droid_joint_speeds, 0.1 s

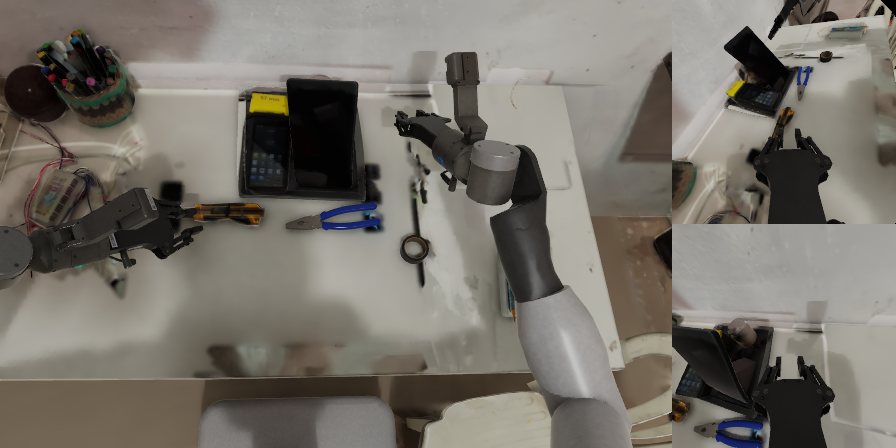R joints 37 27 -27 -80 56 49 -16, 651 -204 108, 77 22 -60, 17 -98 -14, 30. L joints -15 57 25 -99 -26 12 -48, 455 161 104, 40 -75 -53, -92 -34 -22, 22. Camera 149 -4 842, 38 -7 -92, -4 -100 7

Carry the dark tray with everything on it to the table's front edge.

[0.44, -0.41, -0.22, 0.88, -0.15, -0.18, 0.12, 0.63, -0.82, -0.50, 0.53, 0.67, 0.47, 0.08, -0.59, 0.71]
